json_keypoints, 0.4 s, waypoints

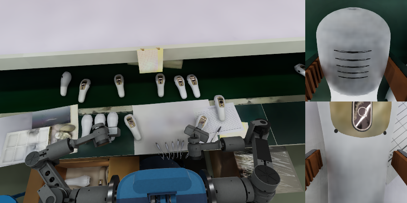R 346 -279 39, 41 -33 -85, -53 -84 7, 63. L 351 283 46, 15 1 -99, 0 100 1, 47. Camera 22 14 1124, 46 -1 -89, -6 -100 -2
{"right": {"points": [296.3, -239.5, 140.8, 368.0, -244.3, 36.1, 323.9, -314.5, 42.1]}, "left": {"points": [333.1, 281.7, 164.5, 350.4, 316.5, 46.1, 350.7, 249.5, 45.5]}}

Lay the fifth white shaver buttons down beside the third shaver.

{"right": {"points": [298.2, -241.5, 137.2, 369.4, -246.6, 32.4, 326.1, -316.0, 38.5]}, "left": {"points": [333.0, 282.7, 160.7, 350.6, 293.7, 42.0, 350.7, 272.1, 42.0]}}
